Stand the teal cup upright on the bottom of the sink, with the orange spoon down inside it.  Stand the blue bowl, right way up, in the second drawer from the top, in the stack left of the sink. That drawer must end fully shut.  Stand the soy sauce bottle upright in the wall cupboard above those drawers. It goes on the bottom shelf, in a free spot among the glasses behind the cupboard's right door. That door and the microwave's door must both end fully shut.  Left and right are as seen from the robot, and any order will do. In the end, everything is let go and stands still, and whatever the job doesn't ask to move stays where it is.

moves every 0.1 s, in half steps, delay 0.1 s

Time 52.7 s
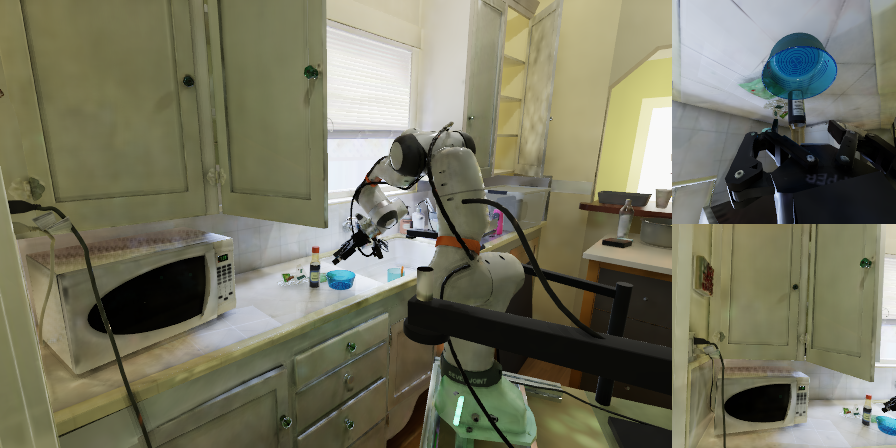C514 R497615575424565502497499400088e564509474

R499494494
R502496495
R502500495
R504502494
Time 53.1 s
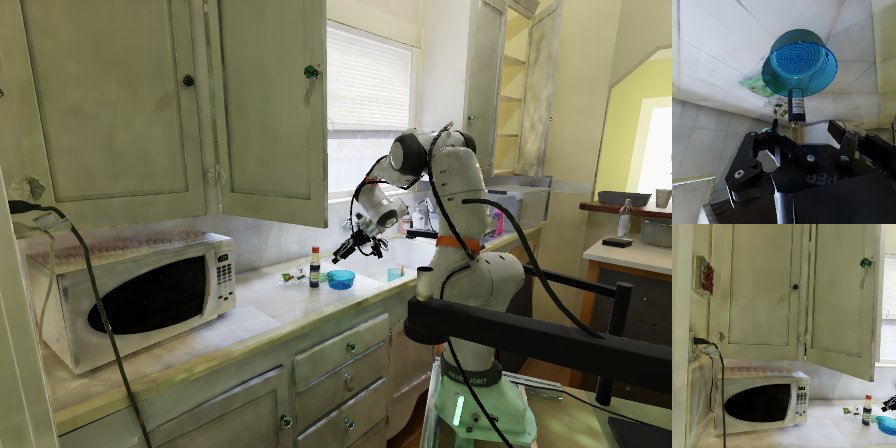C514 R496614575423564502498500400088e565508474

R504504494
R503502497
hold
hold
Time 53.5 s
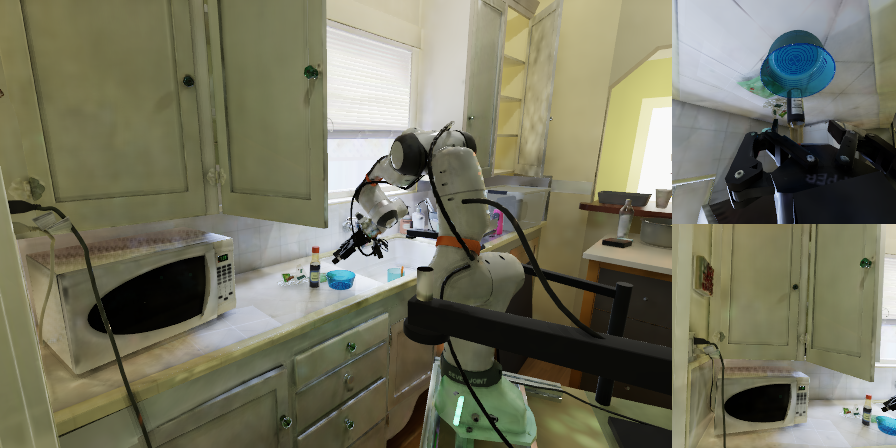C514 R497614574423564502497500400088e565508474

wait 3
R478516501
R455530502
R438540503
R434550509
R439550516
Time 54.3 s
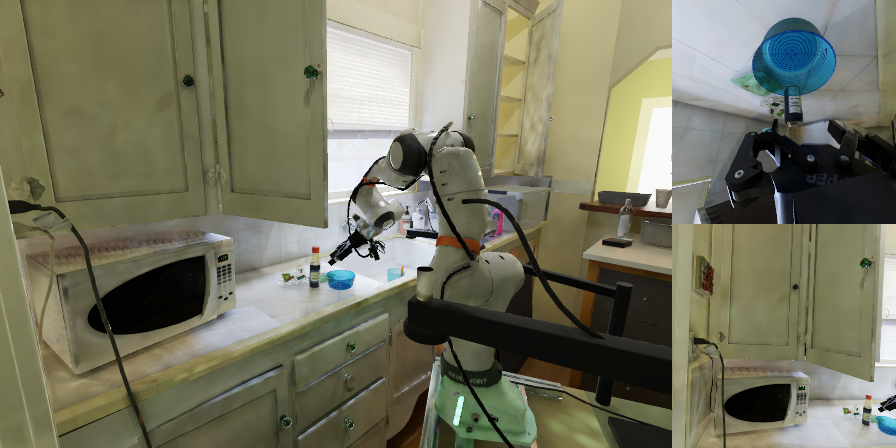C514 R492615572423563501498498400088e564509474

R455538522
R464532527
R468528527
R468526527
